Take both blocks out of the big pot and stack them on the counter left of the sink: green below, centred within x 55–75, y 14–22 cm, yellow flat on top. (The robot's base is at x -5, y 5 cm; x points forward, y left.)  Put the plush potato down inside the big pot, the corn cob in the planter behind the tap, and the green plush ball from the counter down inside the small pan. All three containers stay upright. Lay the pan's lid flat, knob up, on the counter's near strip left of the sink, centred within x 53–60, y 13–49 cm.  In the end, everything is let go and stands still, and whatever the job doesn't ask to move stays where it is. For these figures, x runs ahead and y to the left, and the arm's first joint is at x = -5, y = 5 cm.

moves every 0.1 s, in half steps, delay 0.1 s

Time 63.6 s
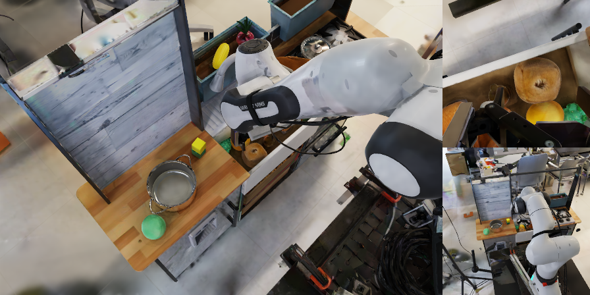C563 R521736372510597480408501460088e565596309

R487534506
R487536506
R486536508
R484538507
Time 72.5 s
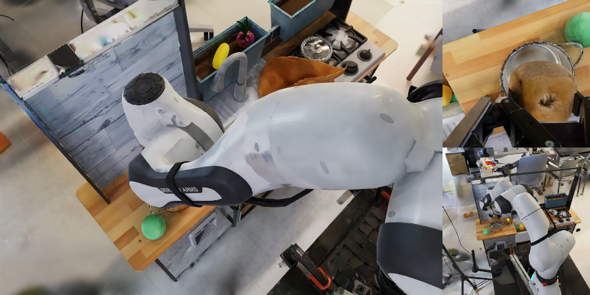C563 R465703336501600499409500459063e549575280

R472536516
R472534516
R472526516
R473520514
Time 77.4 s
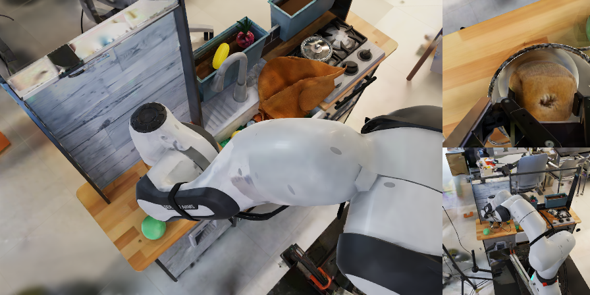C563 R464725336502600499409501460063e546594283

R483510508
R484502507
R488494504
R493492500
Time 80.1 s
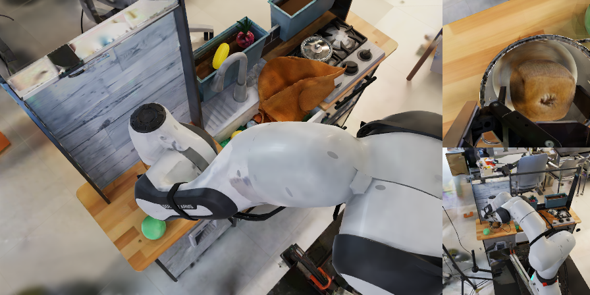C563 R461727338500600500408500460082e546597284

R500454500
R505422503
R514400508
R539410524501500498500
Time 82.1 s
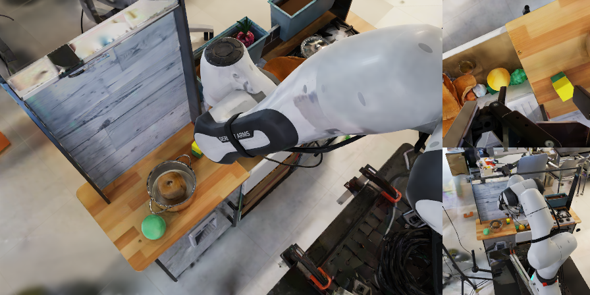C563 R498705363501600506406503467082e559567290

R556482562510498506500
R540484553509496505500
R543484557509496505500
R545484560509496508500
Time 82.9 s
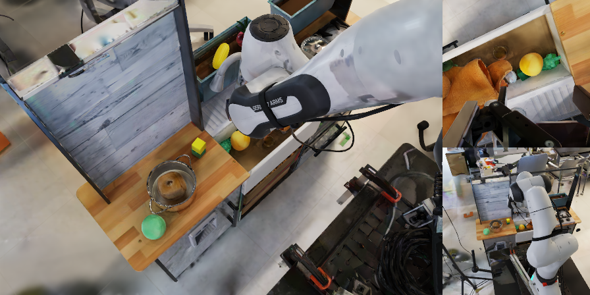C563 R516701377500599510405503470082e566562295

R548486574510496506500
R537488562509496505500
R538488568510496506500
R540490572510496506500
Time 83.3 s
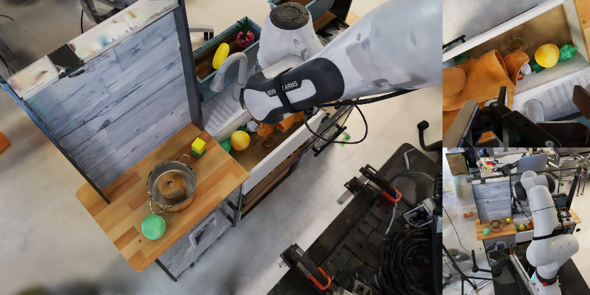C563 R525700384499599512404503471082e569562298

R545490579510496506500
R534492568510496506500
R532492574510496506500
R531494580510496506500
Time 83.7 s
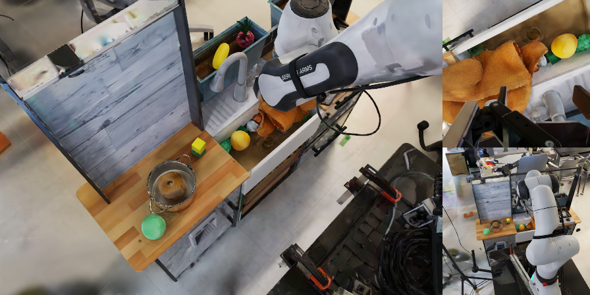C563 R533699391499599514404503472082e572562301

R534494589510496506500
R522496579510496506500
R525500586510496506500
R523504592510496506500
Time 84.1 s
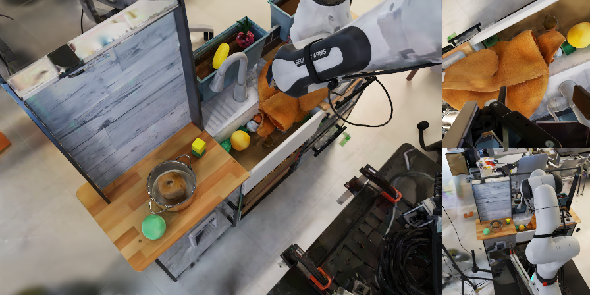C563 R542698399498599516404503474082e577562305

R529508602512496507500
R520512590510496506500
R522516594510496506500
R525516597511496505500
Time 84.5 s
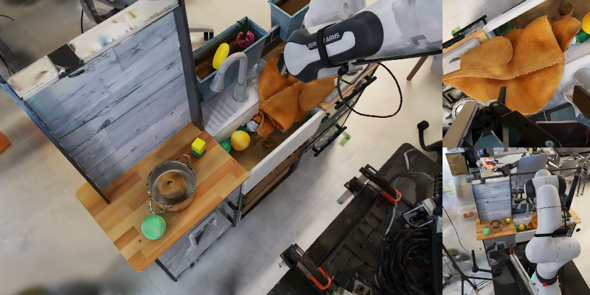C563 R549696408497598518403502475082e581563308

R531516606511496505500
R521516592511496505500
R524516595511496505500
R528516597509496505500
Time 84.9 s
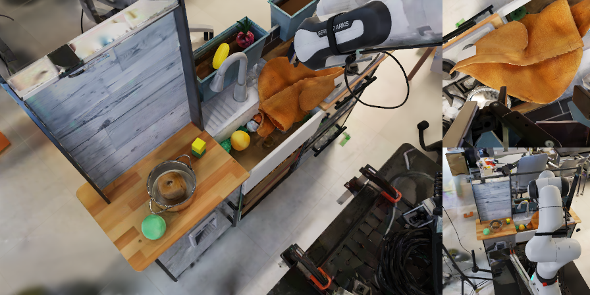C563 R556696417497598521403502477082e584566312

R534516605510496506500
R525516590509496505500
R531516592507496504500
R531516594507496504500
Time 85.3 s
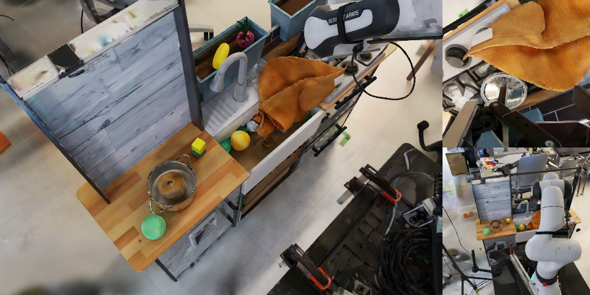C563 R563696426496597524403501478082e588570316

R532516597507496504500
R525516586507496504500
R519522580507496504500
R512526573507496504500
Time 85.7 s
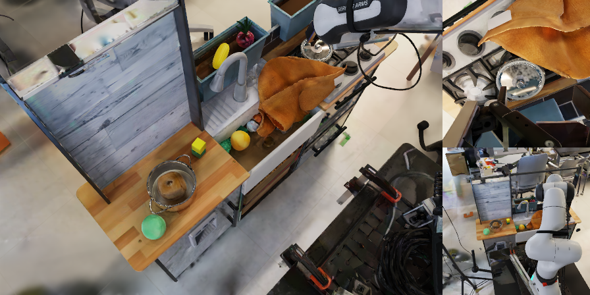C563 R570696436495597525402501479082e592575320

R508528568505494503500
R503528560505494503500
R499530551505494503500
R494532544505494503500
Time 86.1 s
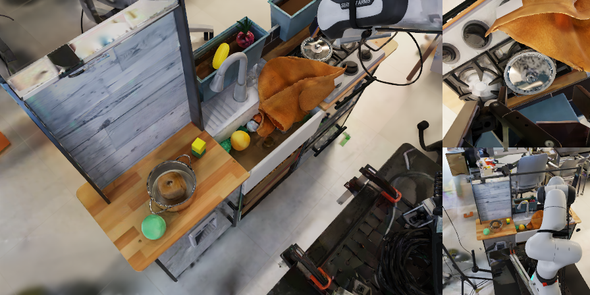C563 R573698441495596526402501479082e594581322

R490534539503494502500e501564514
R490534536503494502500e499562513
R490532536504494500500
R492532535506494499500
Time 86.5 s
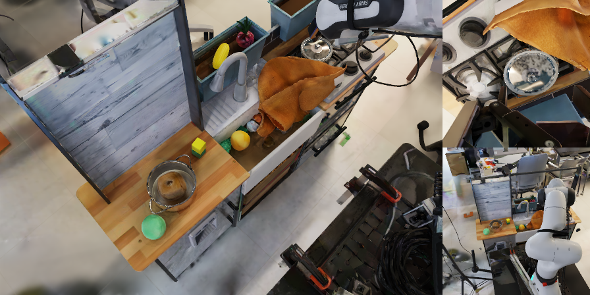C563 R573701442494596526402499480082e594584323

R495528532506494499500
R496522530504494498500
R495516527504494498500
R495512527504494498500
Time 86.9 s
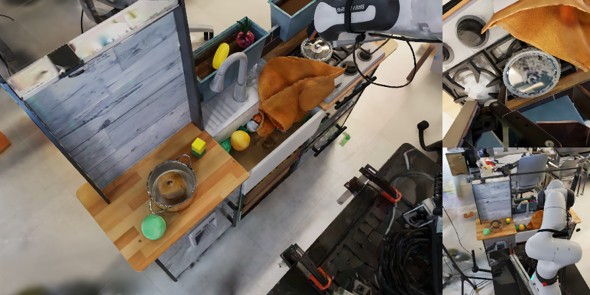C563 R573704444494596527402499479082e594588324

R496512526506494499500
R497512524504496500500
R495510523504496500500
R495502523
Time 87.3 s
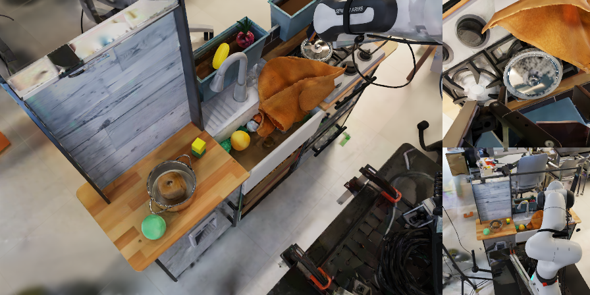C563 R573706444494596526402500478082e594589324

R494490522
R494486517
R496486510
R501492503
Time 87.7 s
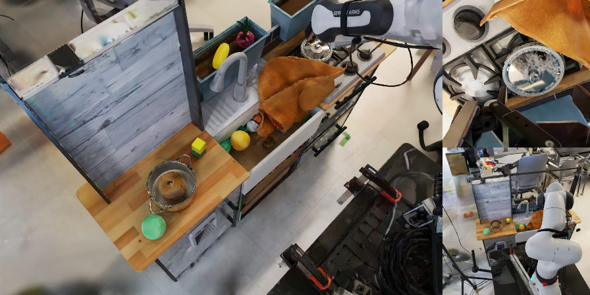C563 R572706447494596528403500477082e594593325

R502498497
R501500494
R499500494
R499500494
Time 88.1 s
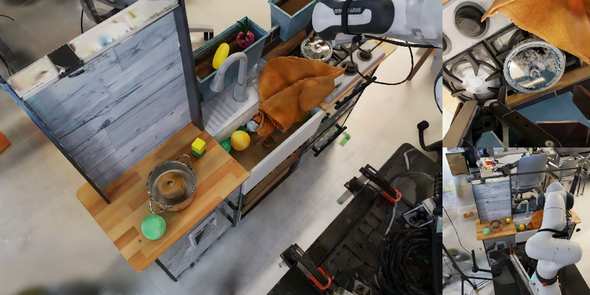C563 R572705448493596529403500477082e594593325

R499500494
R499500494
R498500496
R499500494
R500500496
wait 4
R501496498
R500496500
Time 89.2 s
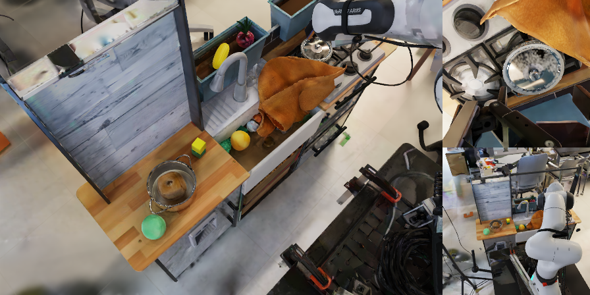C563 R572706447493596528403500477082e594593325

R499500502500500500462
R499506502500500500462
R498512503500500500465
R499518506501500498475
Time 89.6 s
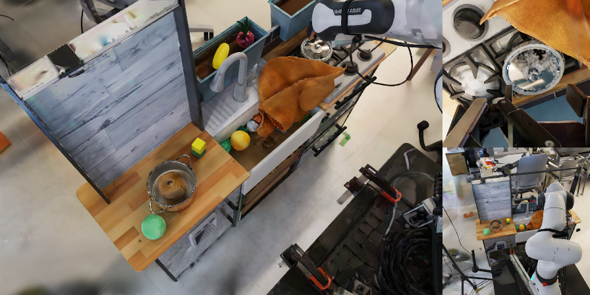C563 R572706447493596528403500477064e594593325

R499524509501500498484
R498528511501500498495
R499530513
R497530517
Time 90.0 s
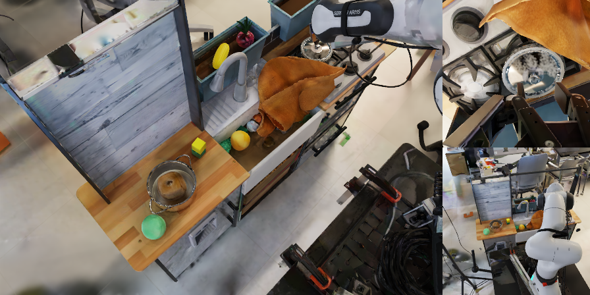C563 R572707446493596527403500477044e594593325

R496528521
R494530525
R494528525
R494528525
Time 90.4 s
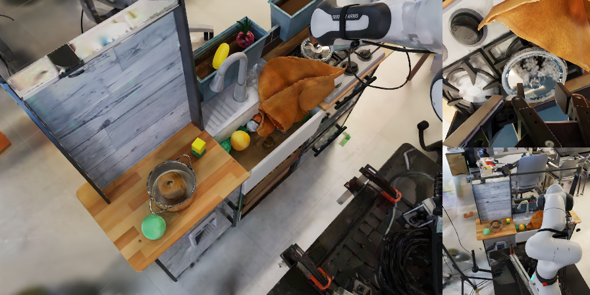C563 R572710446493596527403500477044e594595325

R495528523
R495528523
R495528523
R494528522
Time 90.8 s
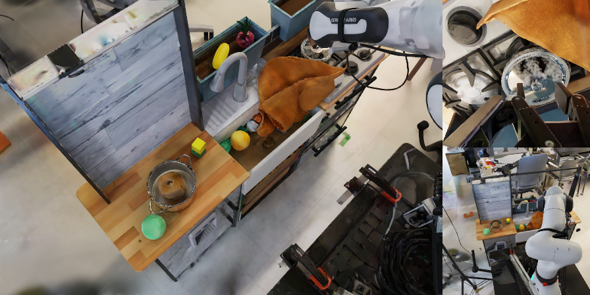C563 R572712447493596527403500477044e594599326

R494528522
R494528522
R494530522
R495524520
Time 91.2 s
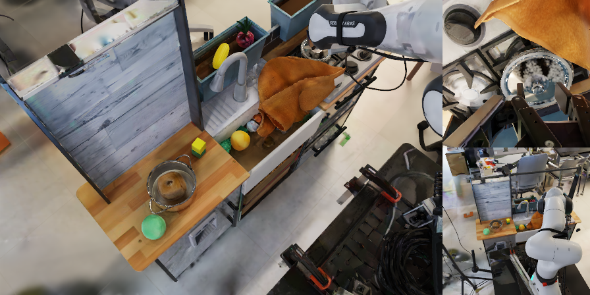C563 R572715448493596527403500476044e595603326

R496520518
R495514516
R496512514
R494510513
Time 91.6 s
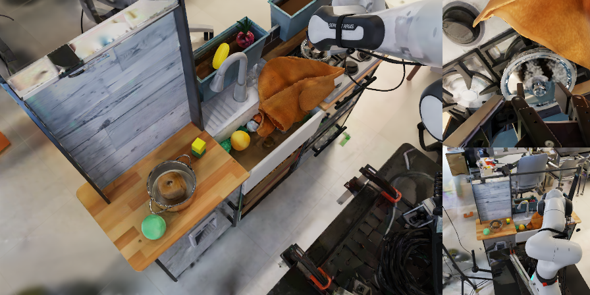C563 R572716449493596528403500476044e595606326

R495510511
R496506514
R496498518
R496490518
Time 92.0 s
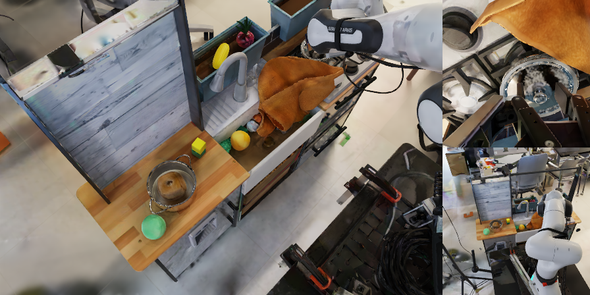C563 R572719448493596526403499477044e596608326

R496488514
R499490509
R501492503
R503496499
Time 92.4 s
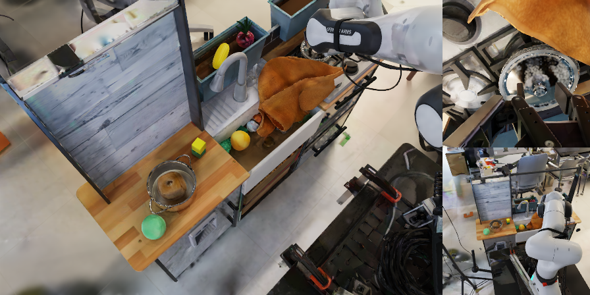C563 R571718451493596529403500477044e596610326

R502498497
R500500496
R500500496
R500500496
R500500496
R500500496
R500500496
R500500496
R500500496
R499498497
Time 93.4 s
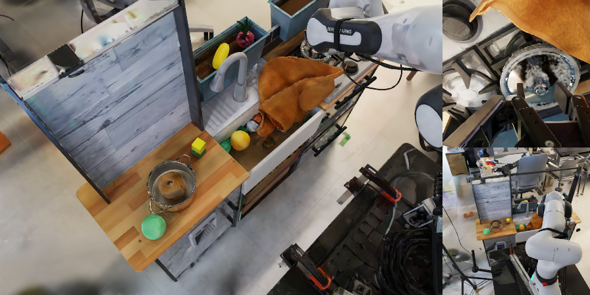C563 R571718451494596529403500477044e596610326

R499496497
R498496499
R500496500
R500496500
R500496500
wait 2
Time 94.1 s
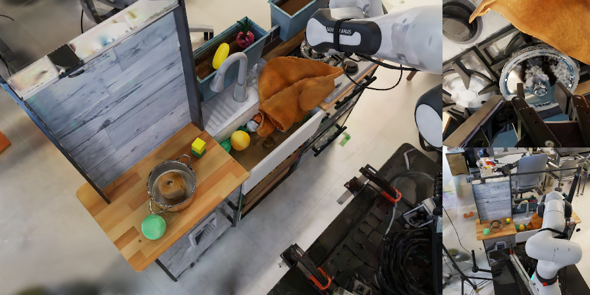C563 R571718451494596528403500477044e596610326

hold
hold
hold
hold
R500500500500500500460
